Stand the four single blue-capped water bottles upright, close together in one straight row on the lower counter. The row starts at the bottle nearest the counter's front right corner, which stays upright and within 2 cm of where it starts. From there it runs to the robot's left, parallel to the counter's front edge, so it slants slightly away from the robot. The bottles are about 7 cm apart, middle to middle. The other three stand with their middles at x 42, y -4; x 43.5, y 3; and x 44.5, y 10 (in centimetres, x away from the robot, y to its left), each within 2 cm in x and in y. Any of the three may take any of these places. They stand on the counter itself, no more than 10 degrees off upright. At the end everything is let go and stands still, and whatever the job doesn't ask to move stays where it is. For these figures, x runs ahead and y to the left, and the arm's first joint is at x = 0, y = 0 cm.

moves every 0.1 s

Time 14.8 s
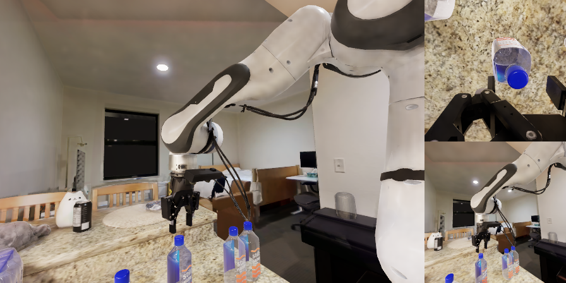C496 R475557389496600500439498421063e567451320

R495501500500502496500
R495501500500502496500
R497501500500501496500
R498501500500501497500
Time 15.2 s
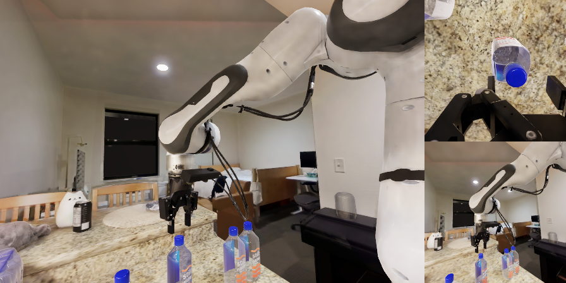C496 R474557389499600500439499421063e566452321

hold
hold
hold
hold
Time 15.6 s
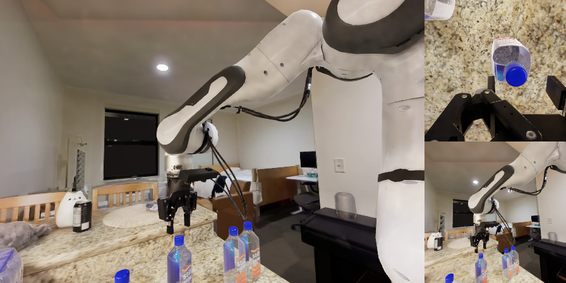C496 R474557389500600500438500422063e565452322

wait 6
R500512500
R499524501
R499529502
R497532502
R496526503501500502492
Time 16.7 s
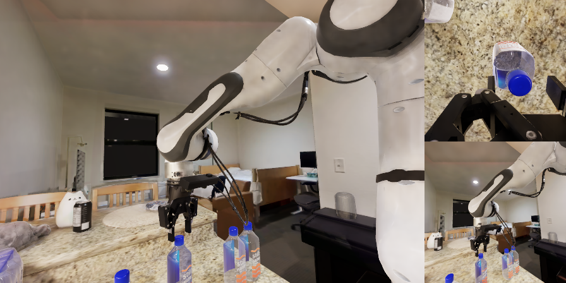C496 R474563389502600499438500421062e564452324

R496520502501500502492
R496513502502500502481
R496510502502500502488
R496509502502501502462
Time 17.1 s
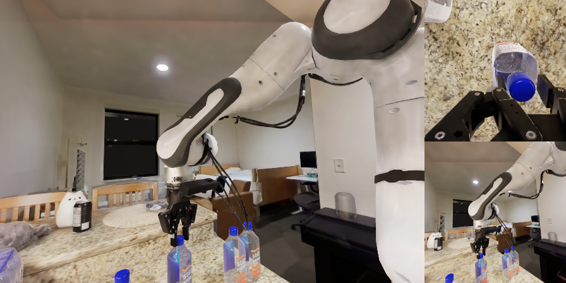C496 R474566389502600498439500421042e563453326

R496508502502501502472
R497507502502501502460
R497506502502500502469
R497501502502500502471
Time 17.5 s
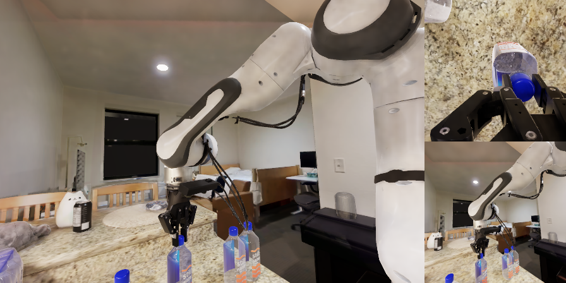C496 R474566389502600499438500421029e563453326

R497495502502500502471
R497486502502500502471
R497477502
R497478502
R497478502
R498481501
R499484500
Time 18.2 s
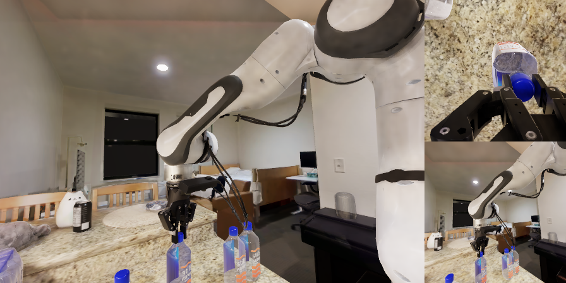C496 R474564390501600500438500421029e563452325

R499486500
R499486500
R499487500
R499490500
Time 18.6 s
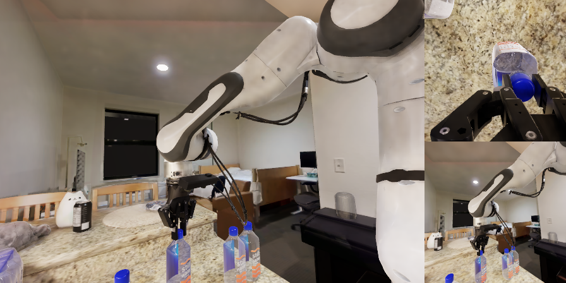C496 R473561390500600501438501421029e564452324

R500495500
hold
R500502499
R499503499
R499503500
R499503500
R499503500
R499503500
R499502500
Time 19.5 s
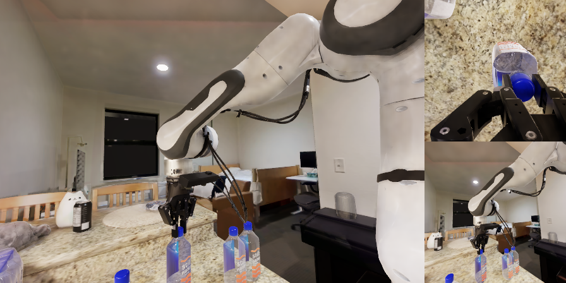C496 R474560390500600501438501421029e565452323

hold
hold
hold
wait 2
R510500501500505501490
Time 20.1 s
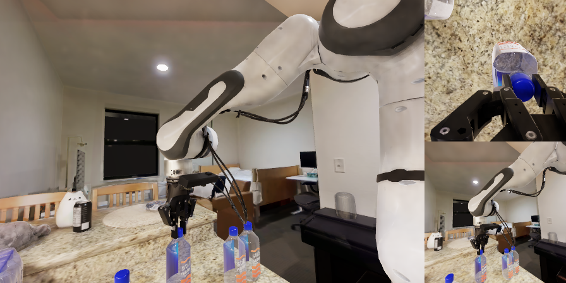C496 R474560390500600500438500422029e565452323

R521500502500511501490
R535500502500516500490
R547499501501518500490
R544497499502515500490
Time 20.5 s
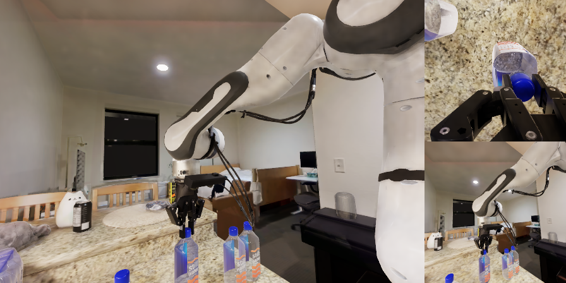C496 R481561391500600498428499430029e567452321

R545499497502514500490
R541501495503513500490
R539504495503512501490
R534505496503510501490
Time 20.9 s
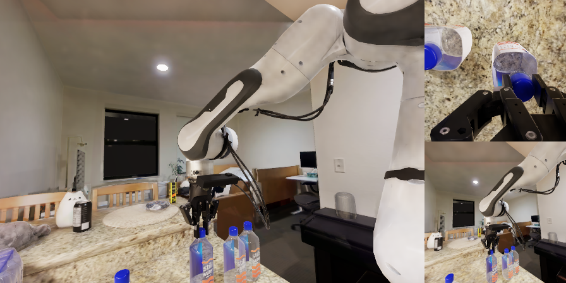C496 R492562391501600497421499439029e572451316

R527504498503508501490
R522504499503506501490
R518504500503505501490
R515504500503504501490
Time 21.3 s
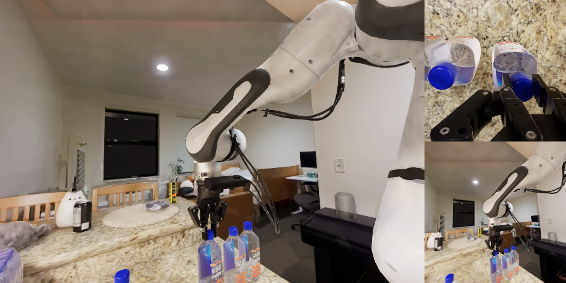C496 R497564391501600497418500443029e574451313

R514503500503504501490
R514503500503504501490
R514503500503504502490
R513503500503504502490
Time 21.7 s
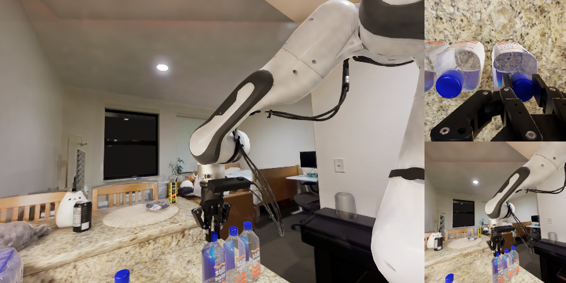C496 R500565391501600497416499445029e575451312

R511502500503503501490
R508500500503502501490
R506499500503502501490
R505499501503502501490
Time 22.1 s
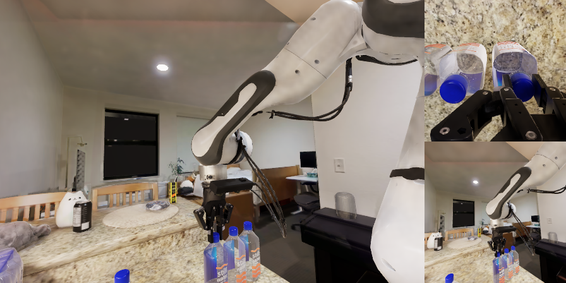C496 R501565390501600497416499446029e576451311

R505499501503502501490
R505499501503501501490
R504499500
R503499500
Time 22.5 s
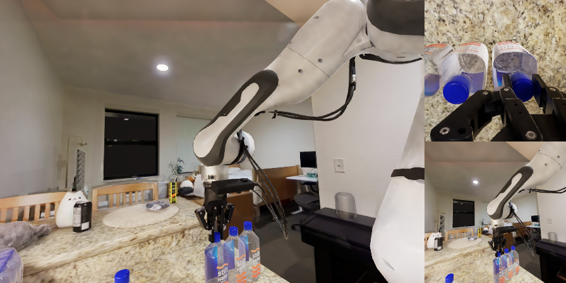C496 R502565391500600499415500447029e576451310

hold
hold
hold
hold
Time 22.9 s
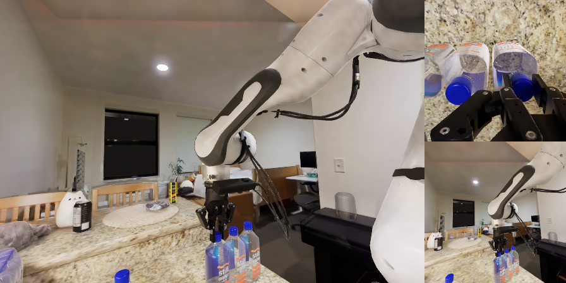C496 R503565390500600500415500447029e577451309

hold
R499504500
R499506501
R499507501
R499508501
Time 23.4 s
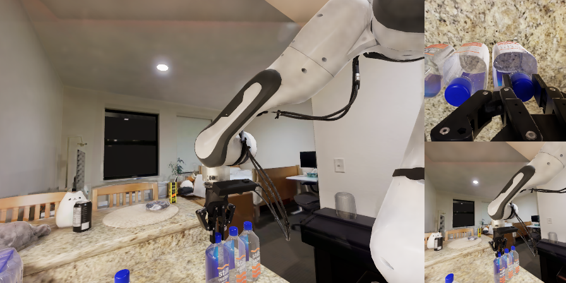C496 R503566390499600501415500447029e577451309

R499506501499500500529
R499504501499500499529
R499501501499500499533
R499499500499500499525
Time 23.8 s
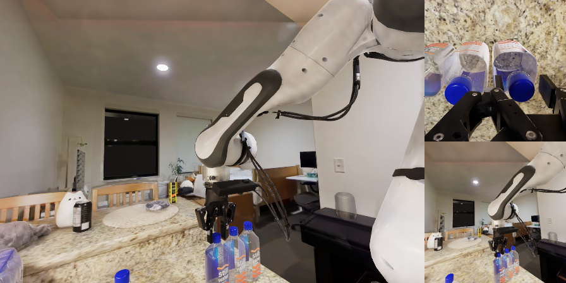C496 R502566391499600501415500447047e577451309

R498490499499503499515
R498481497498506499506
R488478488497507498500
R480478478497508498500
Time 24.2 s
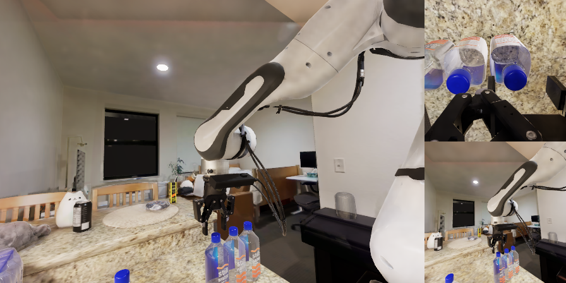C496 R500559391498600504412500452062e578451306

R476482473496507498500
R471488468495507497500
R468493466495506497500
R464496464495506498500
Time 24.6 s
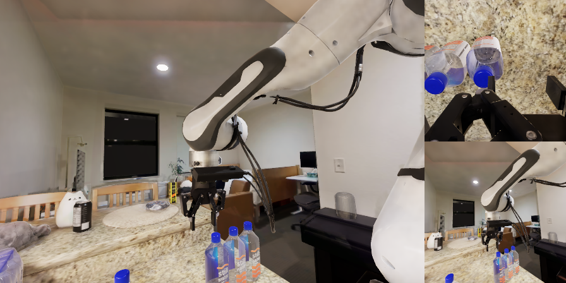C496 R491554383498600505409500458062e578451304

R472500471494505498500
R471503471494505497500
R469505471494506497500
R463506467494506497500
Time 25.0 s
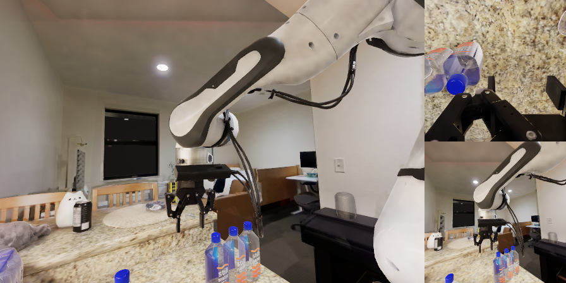C496 R482552376497600506407500464062e577451303

R469507472493505497500
R468508471493505497500
R467509471493506497500
R463509467493506497500
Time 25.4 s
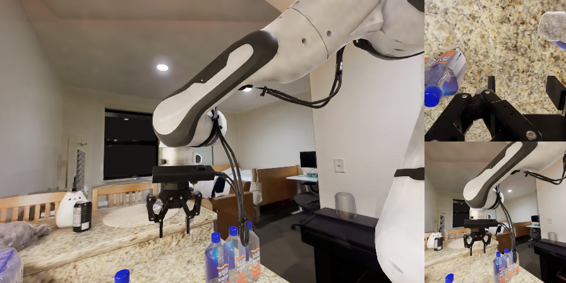C496 R473552368497600505405499469062e574451305

R469509472494504497500
R468511472494505497500
R468512473494505496500
R467512474495505496500
